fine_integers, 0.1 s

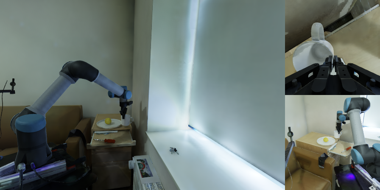R 745 104 155, 4 2 -100, -94 -34 -4, 6. Camera -195 -844 549, 79 60 -13, 61 -79 2
74474,10400,15508,-25455,17813,-356,633

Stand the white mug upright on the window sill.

74740,10286,16220,-25413,17768,-498,0
